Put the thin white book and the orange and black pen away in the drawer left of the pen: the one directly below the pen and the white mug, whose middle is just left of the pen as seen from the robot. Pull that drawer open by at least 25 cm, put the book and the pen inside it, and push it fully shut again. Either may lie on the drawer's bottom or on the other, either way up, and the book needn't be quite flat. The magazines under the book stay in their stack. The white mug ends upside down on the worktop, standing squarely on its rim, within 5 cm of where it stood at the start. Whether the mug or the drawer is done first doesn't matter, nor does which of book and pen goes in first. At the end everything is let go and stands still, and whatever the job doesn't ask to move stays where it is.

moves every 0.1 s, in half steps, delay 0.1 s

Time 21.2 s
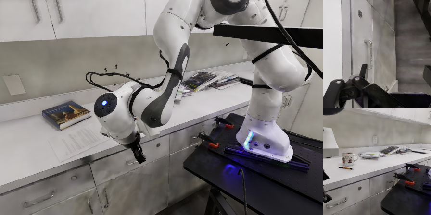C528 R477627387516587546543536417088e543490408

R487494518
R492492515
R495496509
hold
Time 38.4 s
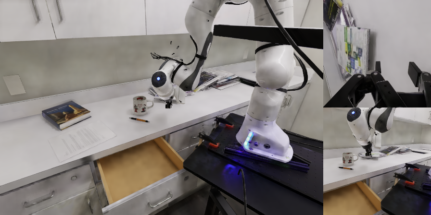C528 R516613489523563574491577437048e569473428

R490508579515512504500
R491510582517514505500
R493512592519514505500
R495522598521514505500
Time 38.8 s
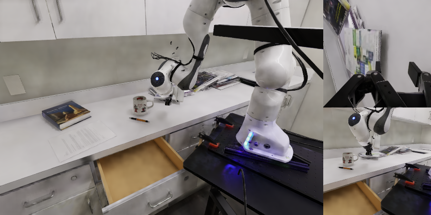C528 R517613500526560576487580441048e567476433

R495530598523514504500
R494536590521514503500
R493546572520510501500
R490548554518506501500
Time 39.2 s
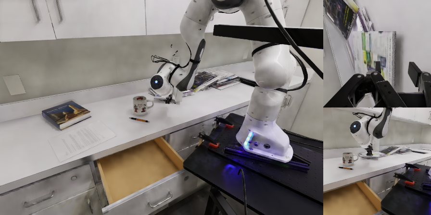C528 R520617513530554579485584448048e563482438

R488548538518504501500
R488542528516504501500
R486532525516504501500
R485524521514504502500
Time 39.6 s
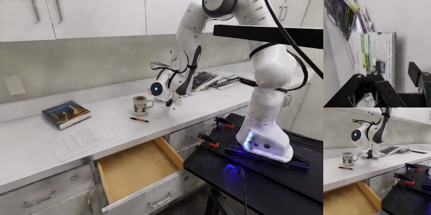C528 R521623517531550581486586452048e559487442

R485518519514502502500
R484516517514502502500
R486516516515502504500
R486518516515502504500
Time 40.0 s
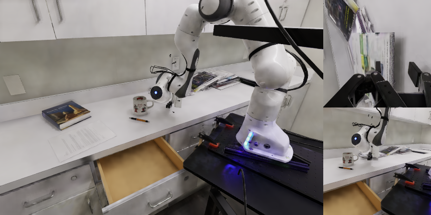C528 R521626519532548582486588454048e557490443

R486512512513502504500
R483508511511502502500
R483502509511502502500
R483500507511502502500
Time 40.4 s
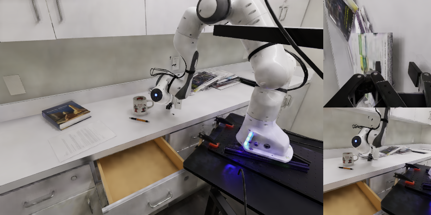C528 R521627520532547582486588455048e555492444

R485500506509502503500
R486500504509502503500
R488502504507502503500
R492502501507500503500
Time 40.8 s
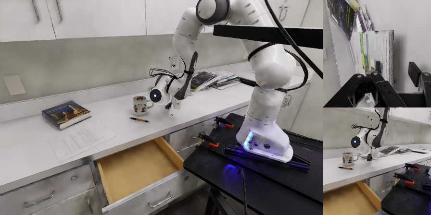C528 R520627521532545583485589458048e554493444

R496502501
hold
hold
hold
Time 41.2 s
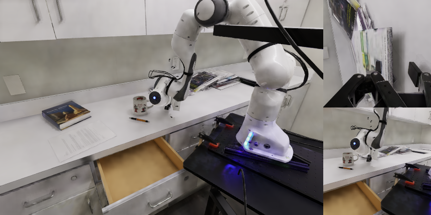C528 R519628521532543584485590459048e553494444

hold
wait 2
R503510522498502500500
R509520541
R507524543
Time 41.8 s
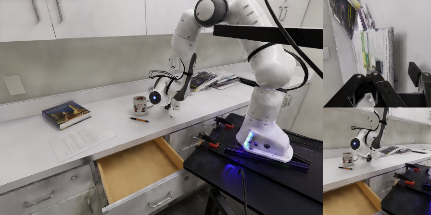C528 R520627523532542585485591461048e553495445

R510528547
R509530543
R508526539494500501500
R504522528494500501500
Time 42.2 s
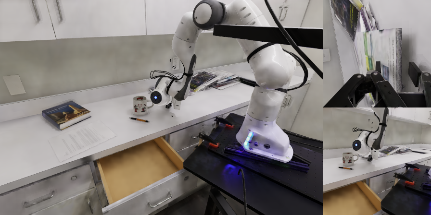C528 R522629530533541585484591462048e553497447

R502518522494500501500
R501516520492498501500
R501514520492498499500
R503514520492498499500
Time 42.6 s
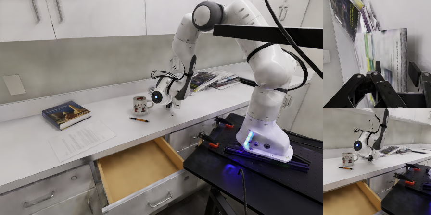C528 R523629533533541585484591462048e554498448

R505514519492498499500
R503516520492498499500
R503516516492498499500
R500516510492498499500
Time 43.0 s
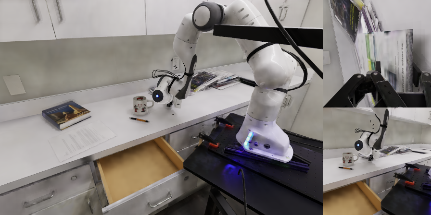C528 R524629535533541585483591462048e554498449

R499514506493498497500
R497512505493498497500
R496512503493498497500
R498512502494498499500
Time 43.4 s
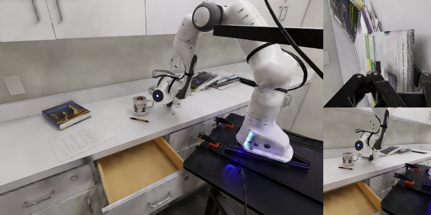C528 R524630536533542585484591461048e554499450

R500508502
R500504502
hold
hold
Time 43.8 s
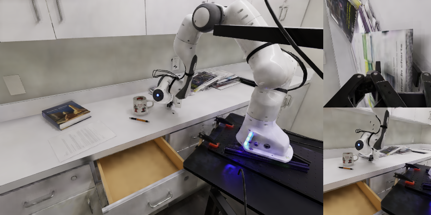C528 R524631536533544584484590459048e555499451

hold
hold
hold
R500492498506500497487
R500482498511500494487
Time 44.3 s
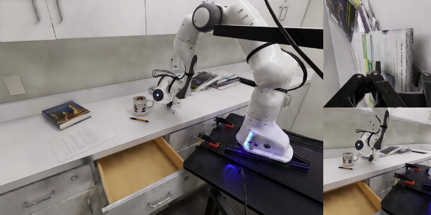C528 R523631536533544584484590459046e554499451

R502482500511500494460
R502484500512500496463
R502484500510502496465
R502486502508502499471
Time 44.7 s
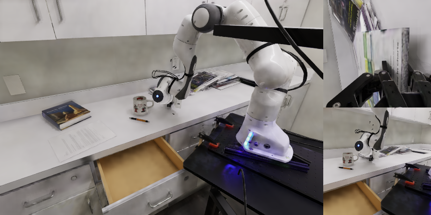C528 R523630536533541585487591462027e554500450

R502492500504502501473
R502494500504502501474
R502494500502502502474
R502496500
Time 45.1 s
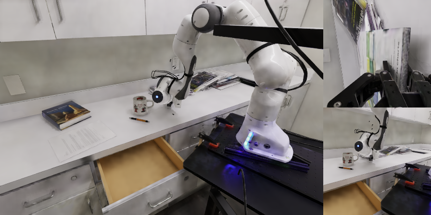C528 R523629536533539586487592463026e554500450

hold
hold
hold
R504470497512500496490
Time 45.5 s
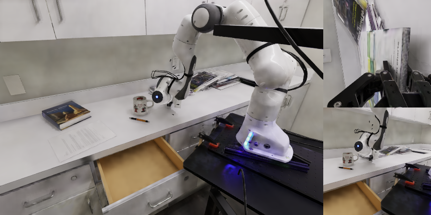C528 R523629536533539586486592463025e553499449

R504442497521500493490
R506410487525500490490
R510390472523500492478
R516372451515500494482
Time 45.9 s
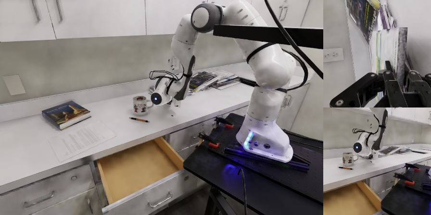C528 R523620537535527590490596475014e553497446

R521360430508500497486
R519358406506498497486
R518382424505498495486
R515388415505496493490
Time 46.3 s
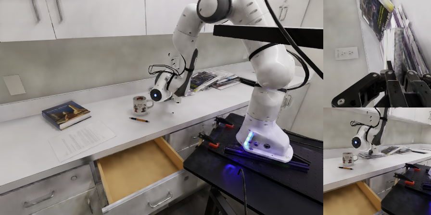C528 R523609529535526590489597477013e555489440

R508410412503494493490
R501422405503492493490
R495430406503492493490
R498438425505494493490
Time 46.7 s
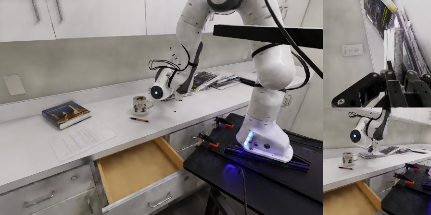C528 R521601515531526591490596476013e560481432

R498442438505494493490
R500446449505496493490
R501450455505496495490
R502450459505498495490
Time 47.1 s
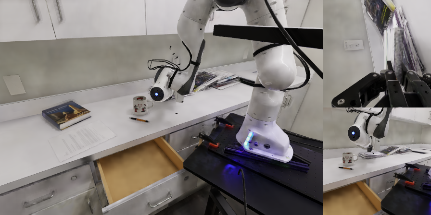C528 R519599506528526592491596475013e561478428

R503450465505498495490
R503452471505498495490
R504452475505498495490
R504452477505500495490
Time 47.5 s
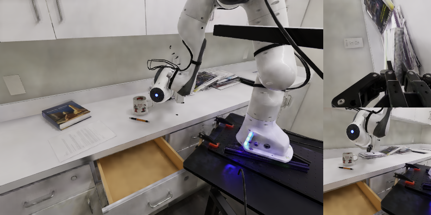C528 R518598502526527593492596474013e561477426

R505452479505500495490
R505452479505498495490
R505454483505498495490
R508456489505500495490
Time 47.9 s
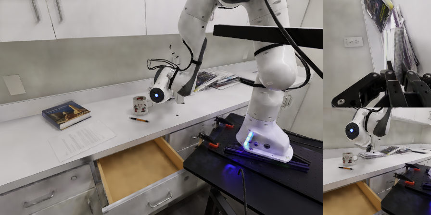C528 R517597499526527593492596474013e562476425

R509456492505500495490
R509458494505500495490
R507458495505500495490
R508458497505500495490
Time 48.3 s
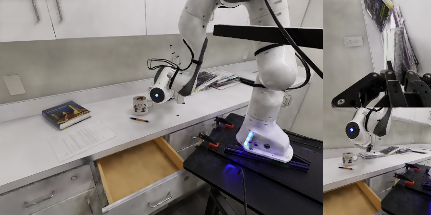C528 R517596499526527593492596474013e563475424

R506464497505500495490
R506474497
R504486497
hold
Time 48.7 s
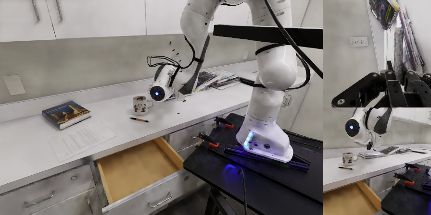C528 R518591498526524593494597477013e565474423

hold
R498506500
R496506503
R496504503
R496504503
R496504503
R496504503
R496504503
R496504503
R496504503
R496504503
R496504503
R498504502
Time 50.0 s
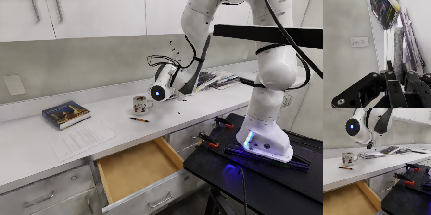C528 R518591498526524593494597477013e565474422

hold
hold
hold
hold
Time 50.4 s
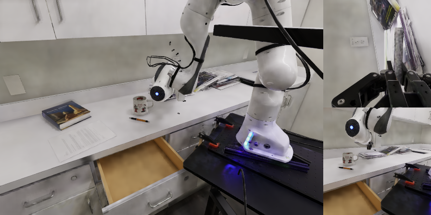C528 R518592498526524593494597477013e564474422

hold
R490492473500494502490
R481484444500488502490
R473478419498482500490
R480476426498484500490
R488468423498482502490
R491462420500482502490
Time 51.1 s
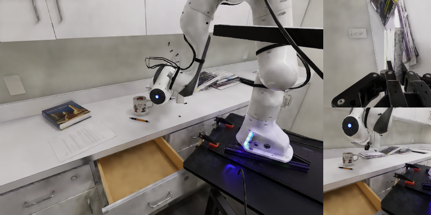C528 R512591488518525595496597475013e565473419

R490458414500480502490
R497462430500484500490
R496462428498484500490
R496462424498482500490
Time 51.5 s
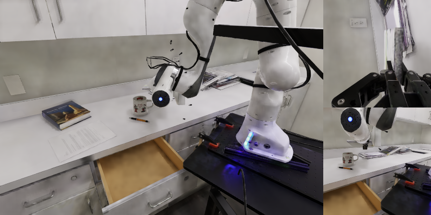C528 R508588477509525596498597475013e568470414

R490460414498480500490
R495464430498484500490
R495464428498482498490
R492464426498482498490
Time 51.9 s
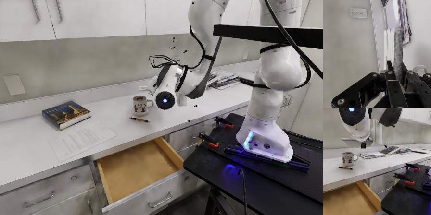C528 R504585466501526597500597474013e571468409

R489464417496480499490
R495470432498484498490
R495472428496482499490
R494476424493482497490
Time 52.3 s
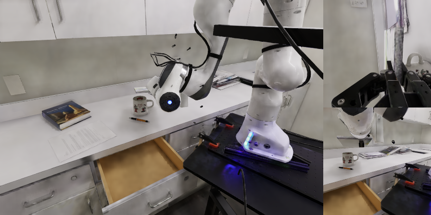C528 R501582455493527596502596474013e574466405

R490476414491480495490
R495480434491484497490
R495482430489482496490
R494486424485482494490
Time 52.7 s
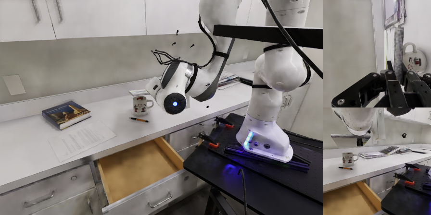C528 R498580444487529595506596472013e577465402

R492488412483480495490
R495488432487484496490
R496490428487484494490
R496494424483484493490
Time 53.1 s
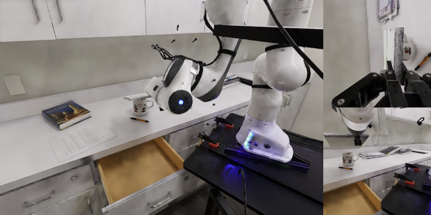C528 R496580433481535592511594467013e581464400

R494498410480484491490
R493494430483486495490
R490496427483486493490
R489500421478486491490
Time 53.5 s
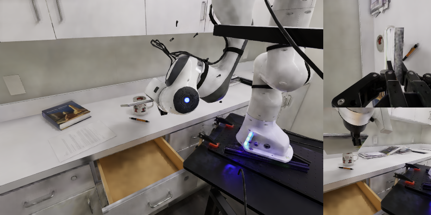C528 R495581422477542588517591461013e583463398

R489506409474484488490
R490500427478488491490
R490500425478488491490
R489504419476486490490
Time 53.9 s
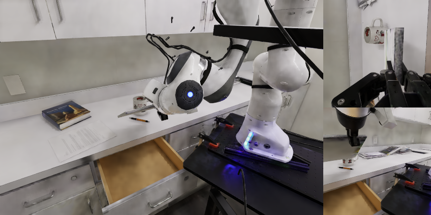C528 R494584411476552582524585453013e585463396

R489510407472486488490
R490504425478488491490
R489506421478488491490
R488514415476486490490
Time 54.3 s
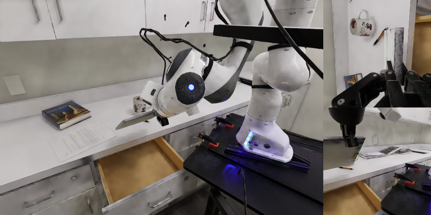C528 R493586400476561575532578446013e585463396

R487520407471486486490
R483540409472486488490
R479558418474488488490
R480562436478492489490
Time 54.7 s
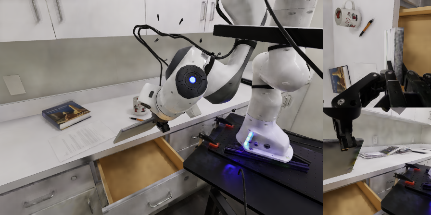C528 R493590389475570567539570440013e583464395

R481578456483496493490
R477588471487498496490
R473596482490500500490
R465602494492502503490
